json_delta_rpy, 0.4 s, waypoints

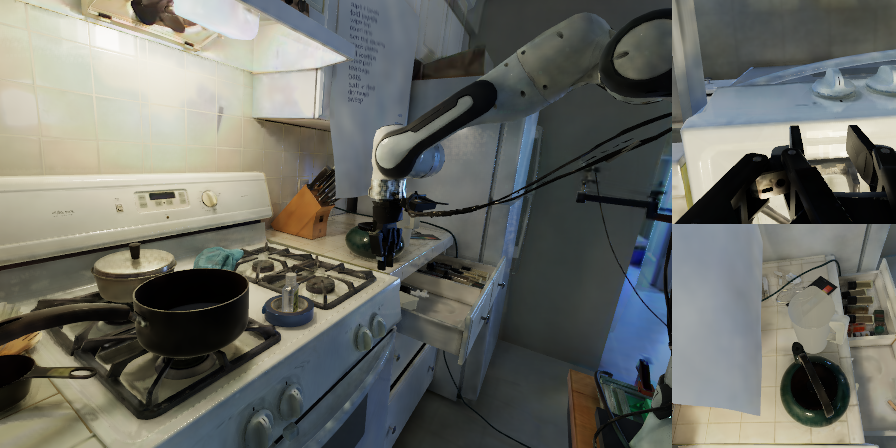R 579 -85 269, -10 4 -99, 5 100 4, 37. Camera 259 671 544, 53 -82 -22, -83 -55 8

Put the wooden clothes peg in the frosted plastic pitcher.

{"arm": {"position": {"x": -50.8, "y": -150.8, "z": -18.5}, "rotation": {"roll": -0.9, "pitch": 0.9, "yaw": -28.3}, "grip": 0.42}}
